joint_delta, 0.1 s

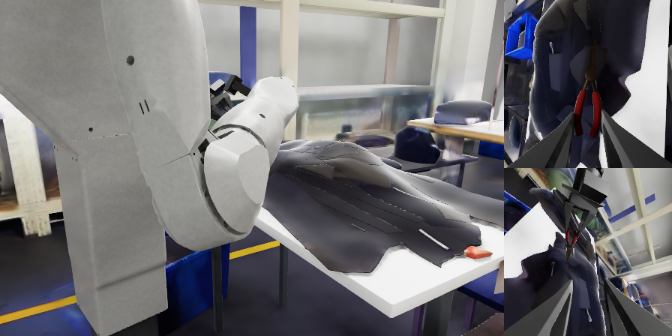R joints 12 -33 21 126 31 11 32, 411 -2 252, 46 86 -19, 54 -10 84, 39. L joints -8 44 -11 -125 -24 13 59, 450 169 195, 42 -55 -72, -85 4 -53, 33. Camera -253 -776 359, 62 74 -26, 77 -64 0

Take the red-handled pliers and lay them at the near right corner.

R500500500500500500500501 L525495475471462460467467
